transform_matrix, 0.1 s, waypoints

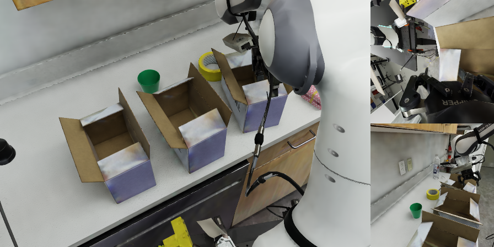R 501 -93 354, -48 -4 -88, 87 7 -48, 88. Camera -76 219 1060, 59 -7 -81, -17 -98 -4
matrix: -0.075 0.873 -0.481 0.501 0.997 0.065 -0.036 -0.093 0.000 -0.483 -0.876 0.354; gripper: 0.088

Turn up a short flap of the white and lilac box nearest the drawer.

matrix: -0.082 0.911 -0.404 0.476 0.997 0.074 -0.036 -0.093 -0.002 -0.406 -0.914 0.376
